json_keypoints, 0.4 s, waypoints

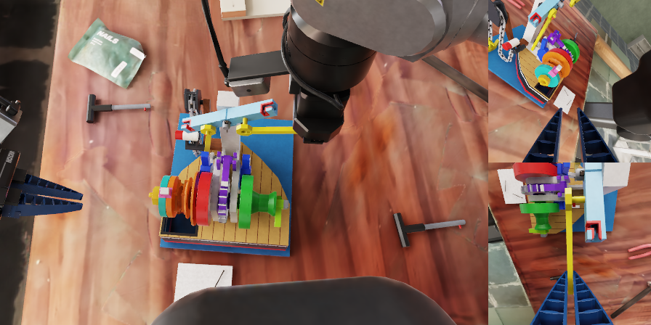R 372 -121 283, -4 -2 -100, 99 -15 -3, 7. L 303 221 245, -10 -86 -51, -77 -26 59, 20. Camera 134 -7 775, 37 -3 -93, -7 -100 0
{"right": {"points": [377.0, -118.1, 403.2, 359.3, -118.6, 283.7, 385.7, -122.6, 282.8]}, "left": {"points": [314.9, 323.5, 305.9, 287.6, 215.7, 256.6, 318.4, 226.0, 233.1]}}

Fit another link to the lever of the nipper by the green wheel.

{"right": {"points": [385.4, -119.7, 403.1, 371.1, -120.7, 283.6, 390.8, -123.8, 282.9]}, "left": {"points": [314.8, 323.6, 305.9, 287.4, 215.7, 256.7, 318.3, 226.1, 233.1]}}
